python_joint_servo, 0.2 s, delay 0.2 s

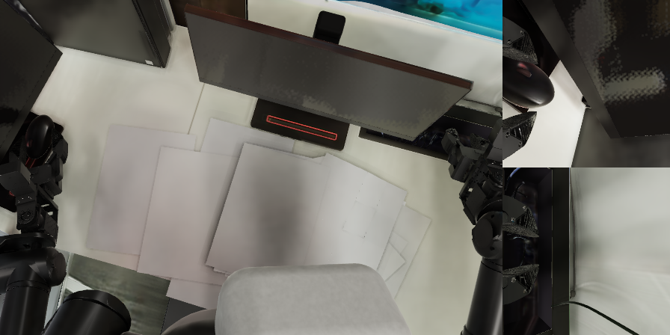R joints -7 -22 -5 -111 -36 66 -14, 538 -332 104, 71 -3 -71, -5 -100 0, 37. L joints 33 26 21 -91 40 -4 7, 343 601 50, 82 43 -37, 46 -89 0, 64. Camera 146 54 1129, 21 5 -98, 22 -98 0
right.servo_j([-0.117, -0.384, -0.082, -1.934, -0.623, 1.148, -0.252])
right.gripper.move(0.037)
left.servo_j([0.582, 0.447, 0.363, -1.596, 0.706, -0.068, 0.126])
left.gripper.move(0.064)

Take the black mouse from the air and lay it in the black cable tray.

right.servo_j([-0.055, -0.368, -0.128, -2.045, -0.657, 1.214, -0.286])
right.gripper.move(0.057)
left.servo_j([0.644, 0.428, 0.366, -1.708, 0.703, -0.053, 0.168])
left.gripper.move(0.045)
